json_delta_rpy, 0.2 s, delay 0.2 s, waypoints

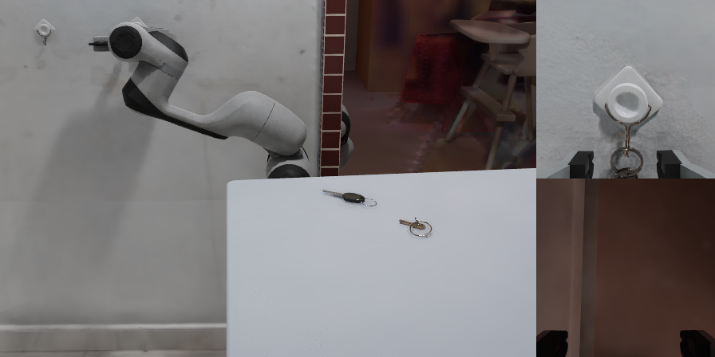R 324 -248 321, -1 -1 -100, 3 -100 1, 78. L 400 37 954, 9 -97 -22, -100 -9 0, 44. Camera 103 1730 1318, -2 -92 -40, -100 2 0

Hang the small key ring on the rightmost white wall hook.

{"left": {"position": {"x": -7.2, "y": 66.8, "z": 8.6}, "rotation": {"roll": 0.1, "pitch": 0.2, "yaw": 0.0}, "grip": 0.58}}
